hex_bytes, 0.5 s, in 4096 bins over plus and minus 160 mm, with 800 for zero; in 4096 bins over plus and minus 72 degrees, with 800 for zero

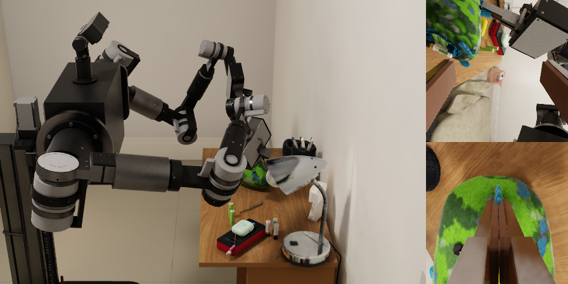R 165 984 1867, 37 85 37, -48 52 -71, 0. L 92 874 2066, 12 40 -91, 5 -92 -39, 58. Camera 1083, 0 43 90, 100 0 0

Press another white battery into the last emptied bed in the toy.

801803782800800800BAC800800800800800800386
